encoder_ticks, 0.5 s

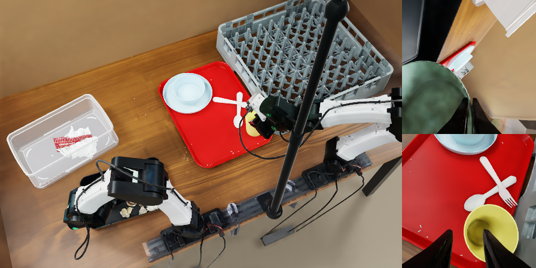R joints 50 61 33 -22 22 13, 229 -70 134, 66 23 -72, 44 -89 12, 28. L joints 68 107 57 -72 67 -7, 233 396 131, 76 -55 -33, 59 40 70, 6. Camera -374 388 1282, 47 -20 -86, -41 -91 0
2615,2741,2426,1801,2300,2192,28,2822,3261,2693,1232,2808,1963,6

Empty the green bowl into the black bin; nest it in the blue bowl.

2615,2741,2426,1801,2300,2192,28,2823,3274,2686,1226,2845,1975,0
